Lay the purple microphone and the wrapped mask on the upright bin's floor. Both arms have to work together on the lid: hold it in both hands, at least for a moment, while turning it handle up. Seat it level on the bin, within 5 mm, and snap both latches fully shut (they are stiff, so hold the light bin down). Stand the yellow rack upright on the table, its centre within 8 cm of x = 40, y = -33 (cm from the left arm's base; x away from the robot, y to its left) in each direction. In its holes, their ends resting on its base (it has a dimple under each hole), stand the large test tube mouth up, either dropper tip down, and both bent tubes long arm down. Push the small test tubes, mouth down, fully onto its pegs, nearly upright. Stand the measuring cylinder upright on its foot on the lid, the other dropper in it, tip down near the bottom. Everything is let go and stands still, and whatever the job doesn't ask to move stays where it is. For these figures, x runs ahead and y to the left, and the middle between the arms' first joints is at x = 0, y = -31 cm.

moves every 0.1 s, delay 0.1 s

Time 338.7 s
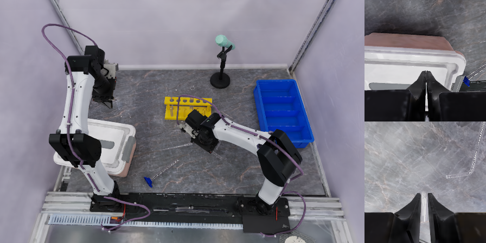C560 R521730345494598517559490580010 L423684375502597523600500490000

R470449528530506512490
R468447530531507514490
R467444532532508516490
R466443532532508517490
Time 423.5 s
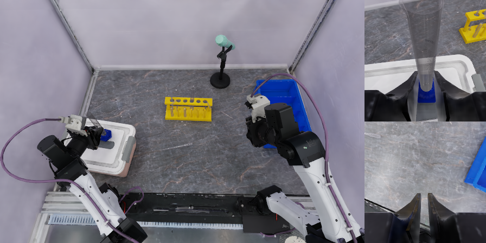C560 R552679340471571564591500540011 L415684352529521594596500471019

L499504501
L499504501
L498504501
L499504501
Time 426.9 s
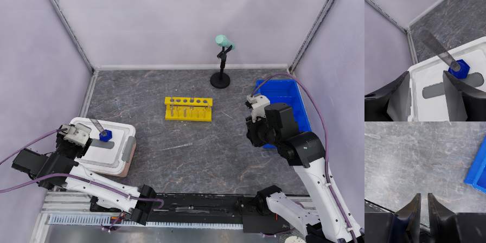C560 R552679340471571564591500541011 L412660338517521596581553474043

L514462504494503486500
L514465506489505482500
L511472505489504485500
L514475507486505485500
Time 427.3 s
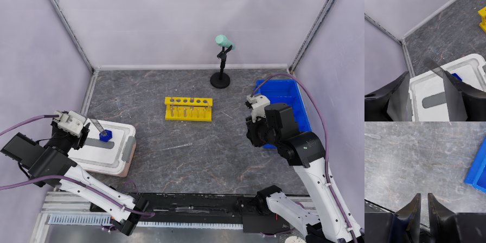C560 R552679340471571564591500541011 L418646340526522594582547466043

L518482507482506485500
L528482509479509486500
L530484511477509487500
L530497513474507489500
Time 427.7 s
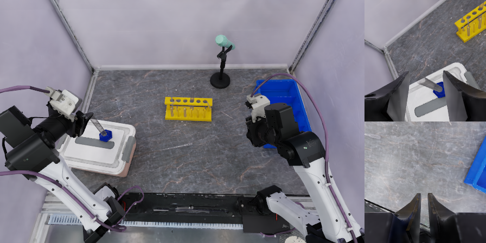C560 R552679340471571564591500541011 L425637343542530585579534449043

L530503514473505491500
L532512515473505494500
L532516515474504496500
L520514509481500498500
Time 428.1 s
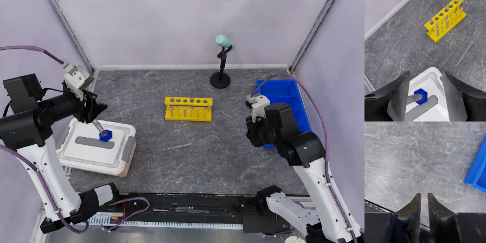C560 R552679340471571564591500541011 L437636349558545568571514431043

L520516508484501500495
L522517508486503501495
L524513506490505502500
L528517509488506502500
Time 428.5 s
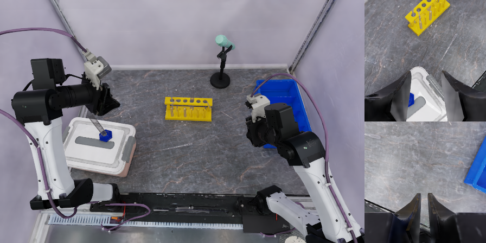C560 R552679340471571564591500541011 L445643353562557554566500425039

L527521512487505504500
L527520510488505504500
L528523510489506505500
L526525510490506506500
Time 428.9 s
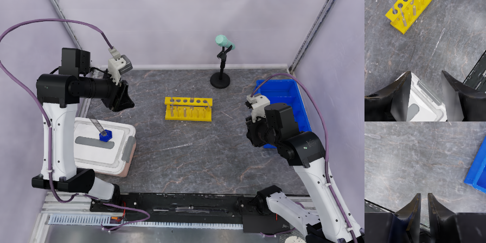C560 R552679340471571564591500541011 L455650357565565539558491419039

L524522508492506506500
L525526509493506507500
L526527509494506508500
L527529509495507508500
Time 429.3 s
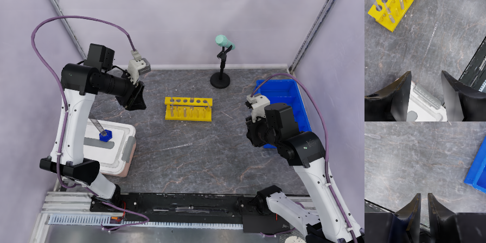C560 R552679340471571564591500541011 L463658360563573526551486415039

L529533510494507510500
L528537512494507511500
L528539512494507512500
L527538510495506513500
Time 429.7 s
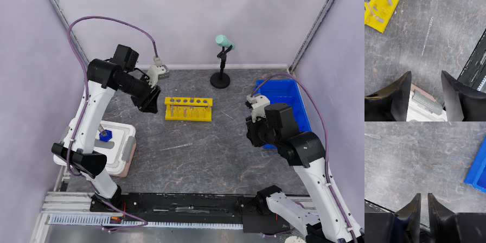C560 R552679340471571564591500541011 L472669362558580514544483412039

L526536509496506513500
L524531508498505513500
L524530507499505513500
L523530506500506514500
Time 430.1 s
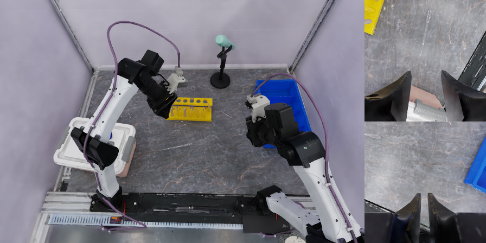C560 R552679340471571564591500540011 L481682364547588502539481410039

L521528504501505514500
L521531502502505515500
L520532500503505515500
L521532500504505515500
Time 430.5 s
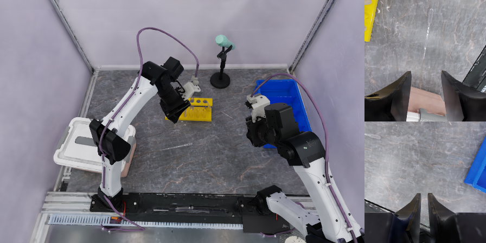C560 R552679340471571564591500540011 L488693364535594497534484407039

L522535499505505514500
L522537498506504515500
L522536498508504514500
L520539494507505517500
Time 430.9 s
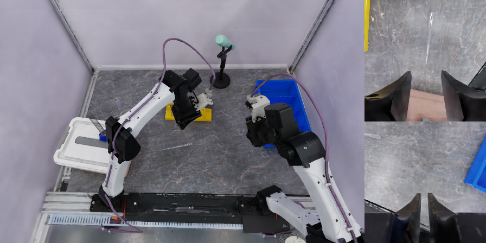C560 R552679340471571564591500540011 L495704362522598497528491404039

L518542491506505519500
L512534493505503517500
L509530492504503518500
L507523493503503518500
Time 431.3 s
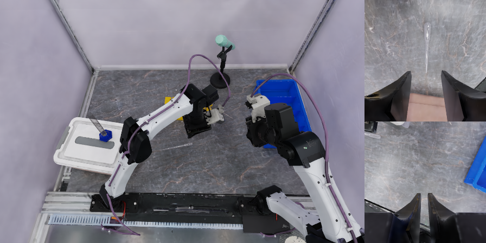C560 R552679340472571564591500540011 L502717358506600498521497402039

L504512496503502514500
L500513494501501513500
L494513493500500512500
L493510496500499510500
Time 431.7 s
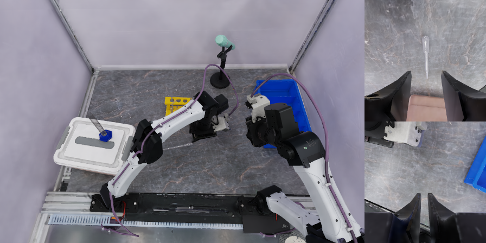C560 R552679340472571564591500540011 L505724358495600499518500402039

L495511497500499508500
L495510496500500507500
L496507496500500506500
L497505496501500505500
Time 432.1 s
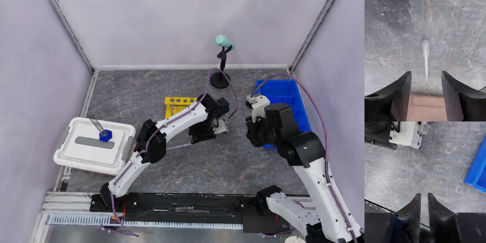C560 R552679340472571564591500540011 L504729358489599497518499402039

L497507496501500505500
L497505497501500505500
L497507497501500505500
L497509497500500505500
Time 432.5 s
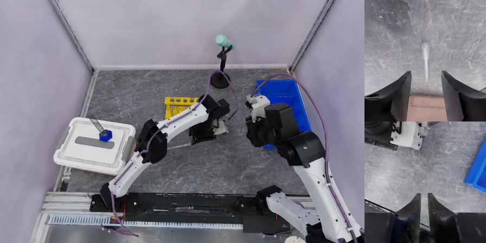C560 R552679340472571564591500540011 L504730357488599497518499402039

L497507497501500505500
L497504497501500504500
L498501497501500503500
L498500497501500503500
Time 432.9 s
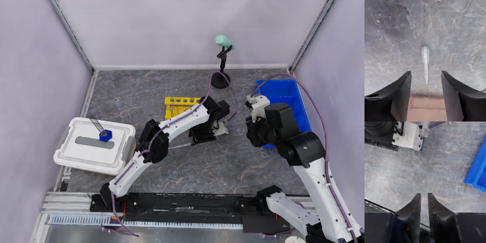C560 R552679340472571564591500540011 L504733357487599496518498402039

L497500497501500503500
L497500496501500503500
L497500497501500503500
L497500497
L497499498
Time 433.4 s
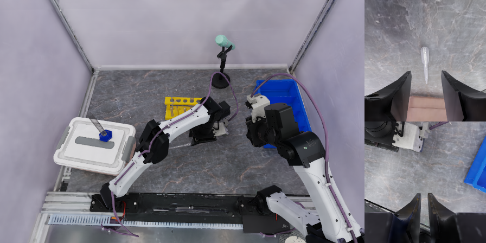C560 R552679340472571564591500540011 L504733357486599497518499402039

L497499499
L497499499
L497499499
L498500499
